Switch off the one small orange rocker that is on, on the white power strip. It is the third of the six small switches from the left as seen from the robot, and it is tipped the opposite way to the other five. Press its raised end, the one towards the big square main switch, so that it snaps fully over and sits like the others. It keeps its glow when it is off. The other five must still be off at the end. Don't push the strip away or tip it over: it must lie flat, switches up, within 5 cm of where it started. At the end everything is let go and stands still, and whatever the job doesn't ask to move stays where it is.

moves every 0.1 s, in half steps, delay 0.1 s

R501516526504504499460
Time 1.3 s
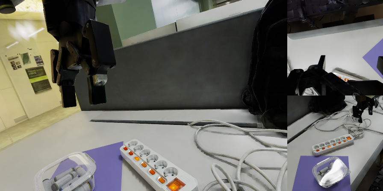C516 R472520309489596472422509562083e404409244

R501530553506508497460
R498546576511512495460
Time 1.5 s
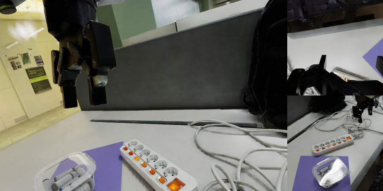C516 R472521310490596473422509562076e405409245

R495556590511514495460
R496558594511516495460
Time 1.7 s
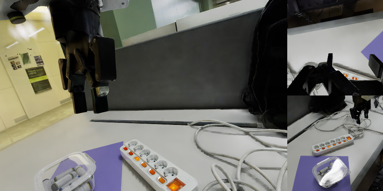C516 R472524314491597476424509564056e407408248

R498558595511518495460
R500558595511518495460
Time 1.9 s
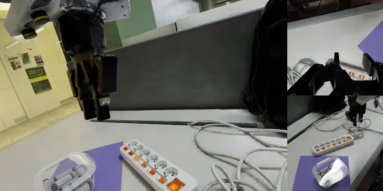C516 R472528320492597479426508567036e409409251

R500558593513518496470
R500560593513518496479
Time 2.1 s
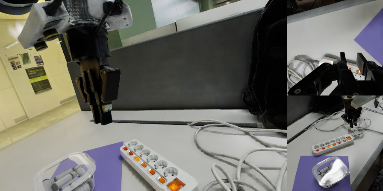C516 R472533327493598482428507569016e412409256

R501562591513518496489
R501562591511518495500
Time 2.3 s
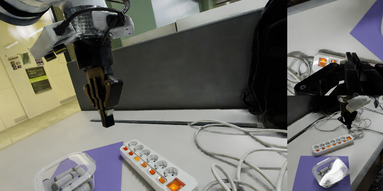C516 R472537332494599486431506572001e414409260

R499566589511518495500
R499570587513518496500
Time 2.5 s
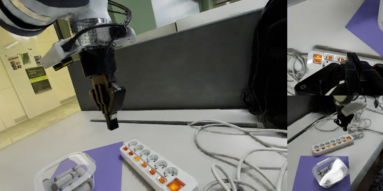C516 R472542338495599489434505575000e417410265

R499572585513518496500
R500576579513518496500
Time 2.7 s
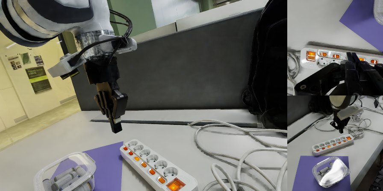C516 R473547344497600492436504577000e419412269

R500578577513518496500
R499576570513516496500
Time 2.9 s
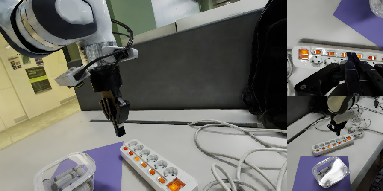C516 R473552349498600495439503579000e422414274

R499558554508514497500
R499550544506510499500
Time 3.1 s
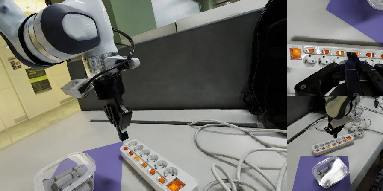C516 R473558353500600498441502581000e424416279

R499542538504508500500
R499538536504506500500
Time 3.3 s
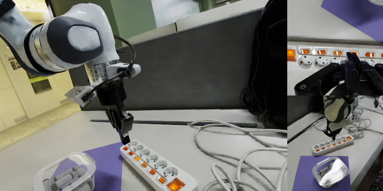C516 R473562355500600498443501582000e426418282

R498534532504506500500
R499532528504506502500
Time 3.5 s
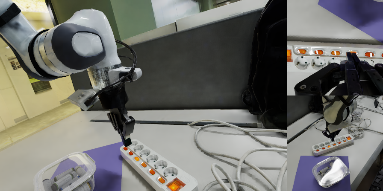C516 R473564357500600499443501582000e427419285

R497526526502506502500
R497522524
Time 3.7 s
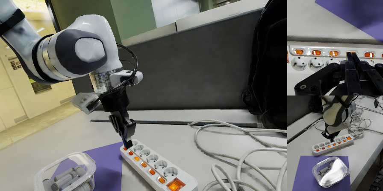C516 R473567358500600499443501582000e428420287

R497520524
R497520524
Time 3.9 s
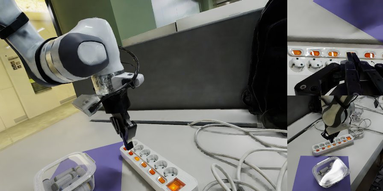C516 R473568358500600499444501583000e429421288

R495518522
R496514518
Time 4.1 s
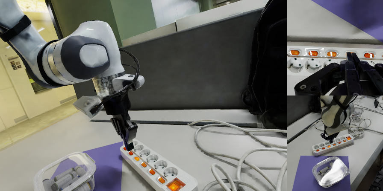C516 R473570359500600499444501583000e430422289

R496508516
R496504514
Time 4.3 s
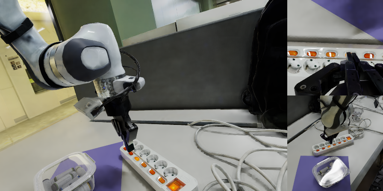C516 R473571360500600499444501583000e430423290

R496500514
R497500512
